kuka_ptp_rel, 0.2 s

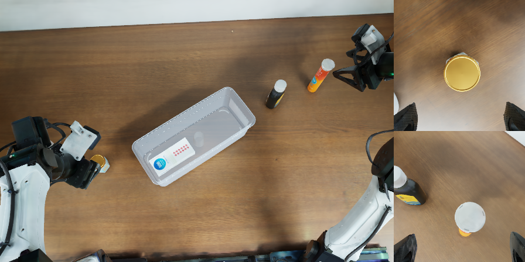R joints -29 125 114 -68 -44 -72, 467 -370 180, 46 55 -70, 77 -64 0, 70. L joints 19 79 50 -49 14 49, 262 297 98, 28 -16 -95, -52 -86 0, 67. Camera 36 25 893, 36 -1 -93, -5 -100 0

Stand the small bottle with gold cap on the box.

R: PTP_REL {A1 -0.41, A2 1.19, A3 1.95, A4 -1.20, A5 -0.09, A6 -0.58}
R: GRIP(70.5)
L: PTP_REL {A1 0.07, A2 0.02, A3 0.14, A4 -0.12, A5 0.03, A6 0.08}
L: GRIP(67.7)
